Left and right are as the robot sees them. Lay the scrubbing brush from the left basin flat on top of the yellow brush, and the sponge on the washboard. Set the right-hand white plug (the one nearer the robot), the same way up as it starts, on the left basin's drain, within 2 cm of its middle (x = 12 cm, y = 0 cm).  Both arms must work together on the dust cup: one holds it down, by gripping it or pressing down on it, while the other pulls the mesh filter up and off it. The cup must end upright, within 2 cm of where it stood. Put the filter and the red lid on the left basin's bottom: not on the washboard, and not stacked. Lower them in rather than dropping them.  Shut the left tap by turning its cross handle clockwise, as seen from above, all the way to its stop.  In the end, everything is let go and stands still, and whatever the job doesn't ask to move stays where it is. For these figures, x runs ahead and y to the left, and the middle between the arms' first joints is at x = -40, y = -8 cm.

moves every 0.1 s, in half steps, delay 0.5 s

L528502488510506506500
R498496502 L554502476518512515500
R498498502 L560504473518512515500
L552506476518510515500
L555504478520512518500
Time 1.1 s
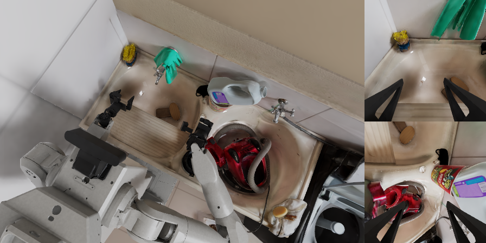C577 R529775306526583550536444575089e553761182 L418807365542536583589501455089e351797220

L553504478518512515500
L556504477518512515500
L559498479522512518500
L554498484519512514500
L557498488516514515500
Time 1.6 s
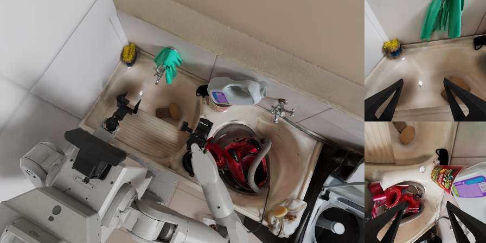C577 R529775306526583550536444575089e553761182 L431807358545528585584519449089e348797221

L563500490519514520500
L552496495518512517500
L557496498514514517500
L562498501515514523500
L550498505513512520500
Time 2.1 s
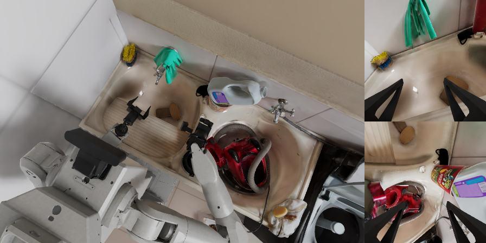C577 R529775306526583550536444575089e553761182 L444808352551523583576534444089e346797224

L554492513512512518500
L561494517514514526500
L550494514511512520500
L550488524510512518500
L555494529510514526500
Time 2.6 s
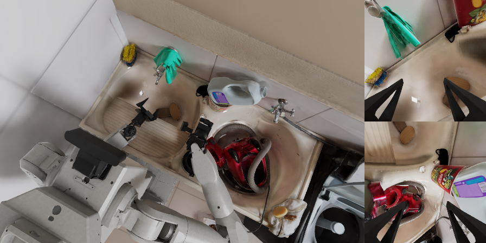C577 R529775306526583550536444575089e553761182 L459809349557521579561553442089e346800234

L547492520509512521500
L547482535511510520500
L551490538508512529500
L543492527507510521500
L543484540509510521500
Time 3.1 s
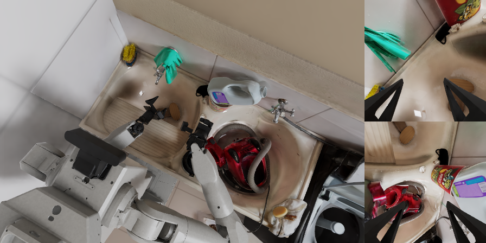C577 R529775306526583550536444575089e553761182 L474810351563528573540568439089e350804250

L548496541507512531500
L555504537506516538500
L552500550508514537500
L544508550511512539500e551484591
L535518550509512541500e554482578
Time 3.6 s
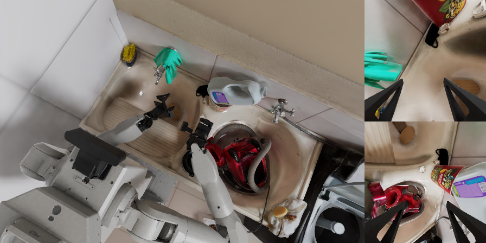C577 R529775306526583550536444575089e553761182 L485808356564536568522577440089e356804270

L529524539506510538500
L526530525504508536500
L511540524506506538500
L502546528506506538500e537488531
L492550528506504538500e534492517
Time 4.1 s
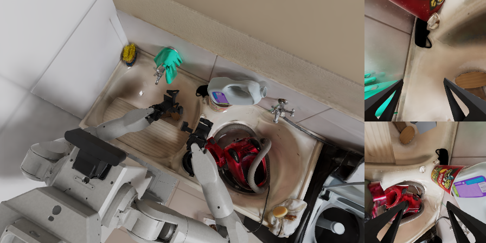C577 R529775306526583550536444575089e553761182 L495814364557554562487581442089e364801290

L491560516504502536500
L494572499500506539500
L492562508502506538500
L487556515502504536500e537494510
L487556513502504536500e539496502
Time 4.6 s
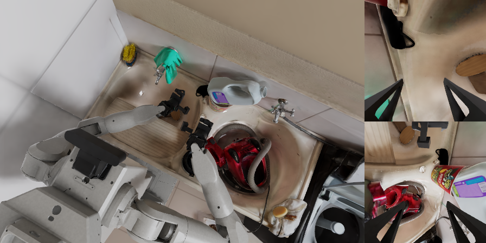C577 R529775306526583550536444575089e553761182 L498824367543568560460574446089e372798302

L489562496499506535500
L488572482496508536500
L493538495499506523500
L491532496498506521500
L490530494498506521500
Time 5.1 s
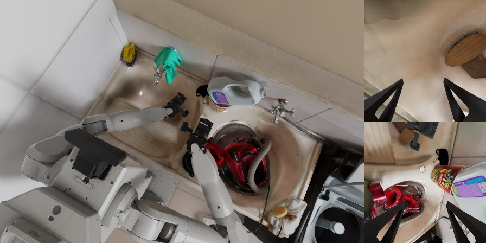C577 R529775306526583550536444575089e553761182 L494842368520578559435555448089e378796306

L492530493498506521500
L496520493499504513500
L497514495498502509500
L493518495498502511500
L494518493499504513500
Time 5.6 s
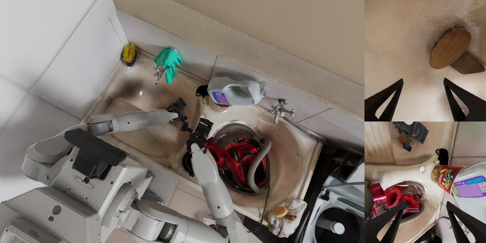C577 R529775306526583550536444575089e553761182 L490857363503584555421535451089e385795306

L496516493498504511500
L500508498499502506500
L500506500501502506500
L498506500499502506500
L498508498500502508500
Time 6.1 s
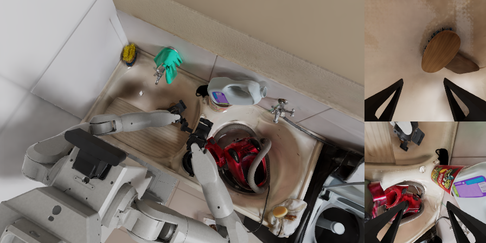C577 R529775306526583550536444575089e553761182 L488864360495585552416524452089e388794306

L500506498499502506500
hold
L501496504
L501496506
L501496506
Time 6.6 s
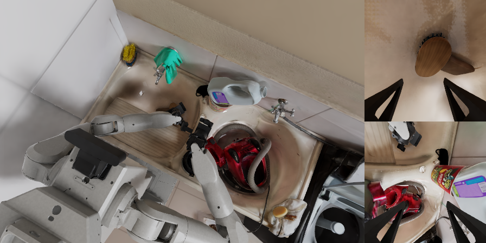C577 R529775306526583550536444575089e553761182 L487868358490586551413518454089e390794306

L501494506
L501494506
L501496504
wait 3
L498518500496506509500
L498538502492512520500
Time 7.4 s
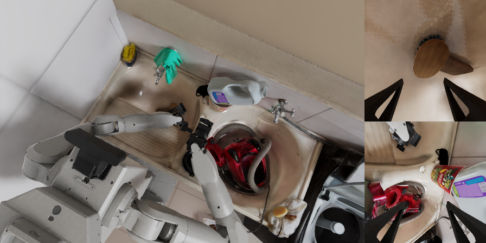C577 R529775306526583550536444575089e553761182 L487868358490586551413516454089e391794306

L498542502492512520500
L504534499493508516500
L503528497496504509500
L507522496497502505500
L503514497498500500492
L502506498498500500492
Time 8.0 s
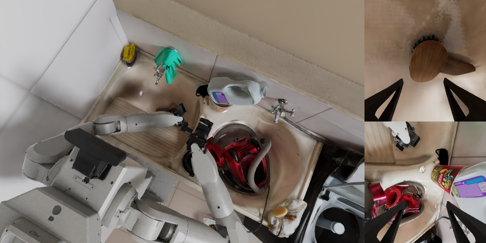C577 R529775306526583550536444575089e553761182 L485874359483586549409505460089e394793306

L500502500498500500485
L500502500500500500485
L502500500500500498485
L502500500500500498485
L500500500500500500485
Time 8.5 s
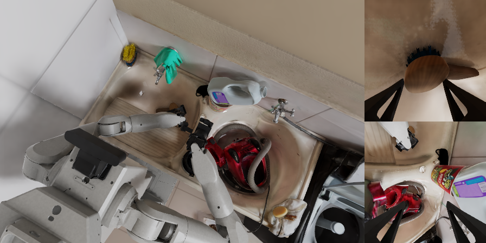C577 R529775306526583550536444575089e553761182 L486879358480586547408500462081e400793305

L500502500500500500485
L500500500500500500492
L500500500500500500492
L495470507500500498492
L491440514
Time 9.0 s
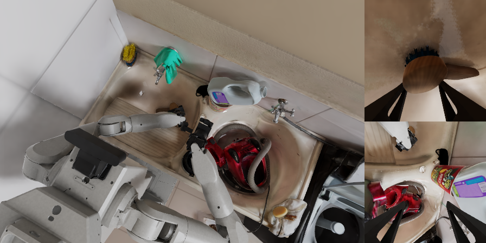C577 R529775306526583550536444575089e553761182 L486878358480586547408499462064e399792305

L478422531511496494490
L466420550522490489490
L455426555532486485490
L450436550532486485490
L450432544532484489490
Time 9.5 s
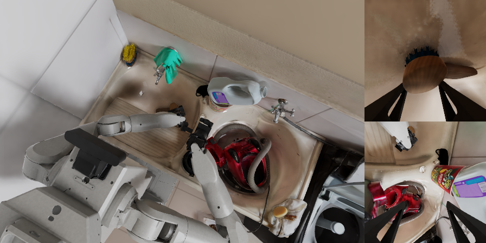C577 R529775306526583550536444575089e553761182 L486874357481587546407500462064e396792307

L448430536531480491490
L451418537534478495490
L452410535532478497490
L448402536527484500490e467504497
L443396537521488504490e463510488
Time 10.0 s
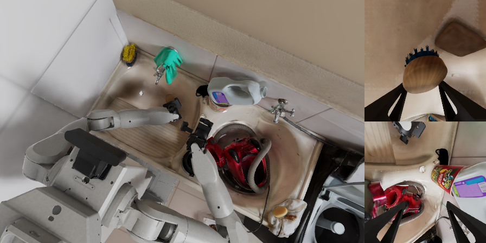C577 R529775306526583550536444575089e553761182 L479856369485577562412519456064e384791313

L432402525512492510490
L426422508503494516490
L423416513500498518490e471546414
L418412510498500519490e483556393
L414412498491504523490e483548401
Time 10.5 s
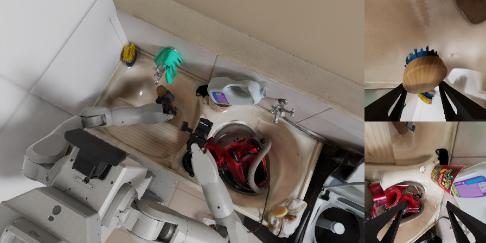C577 R529775306526583550536444575089e553761182 L465830380474557578422536449064e374791315

L410408499487506523490e487540411
L410412518486506521490e488524443
L423424531487506515490
L446442543488508509490
L455458549487506507490e507498505
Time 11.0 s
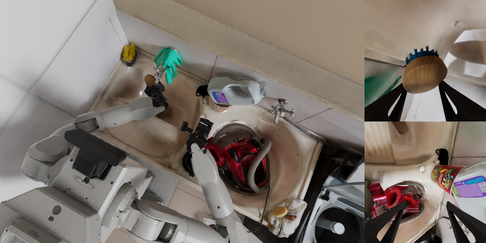C577 R529775306526583550536444575089e553761182 L450813384466553578419525448064e368795307

L457462556489506506490e519500502
L475476534492502502490
L489490533491504498490
L486492550487506499490e534498507
L477482571487506499490e544496515
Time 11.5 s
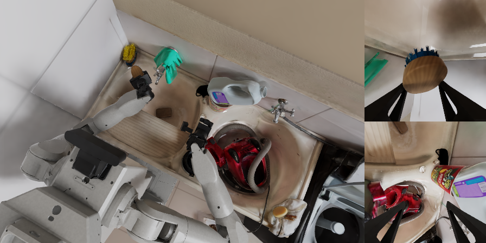C577 R529775306526583550536444575089e553761182 L433795391464558574413507452064e365799298

L482482549492502500490
L497492542491506498490
L490492556489506496490e536490523
L477492573485506497490e540484532
L482486551491500498490
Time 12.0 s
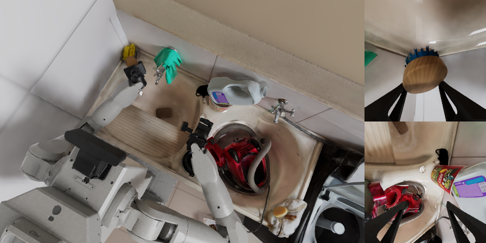C577 R529775306526583550536444575089e553761182 L425790404467564569410502456064e369798300

L492492539496502499490
L486500540496502499490
L480506541
L473504537496500501490
L481496525
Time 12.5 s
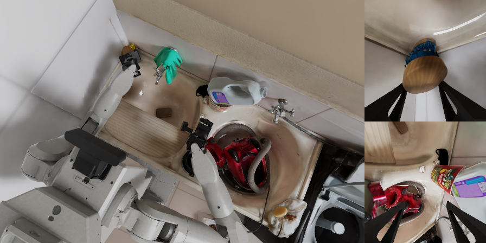C577 R529775306526583550536444575089e553761182 L421789418472572563409500459064e377796305

L489500515
L492510510
L490514508
L487514507
L487512507
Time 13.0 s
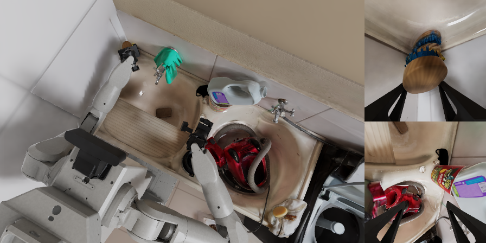C577 R529775306526583550536444575089e553761182 L419790426475575561408500462064e377793311

L489512506
L489512506
L491508504
L492504502
L494500499
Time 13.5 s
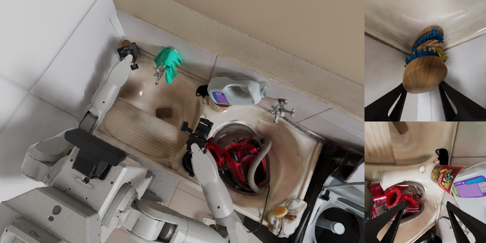C577 R529775306526583550536444575089e553761182 L418792428476575561407501462064e376793312

L496500499
L496500499
hold
hold
L498500500500500500523
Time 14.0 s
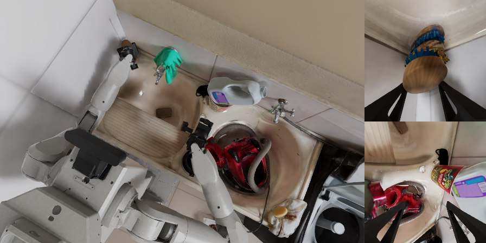C577 R529775306526583550536444575089e553761182 L417794429476575561407501462064e375793312

L498502500500500500523
L500500500500500500517
hold
hold
hold
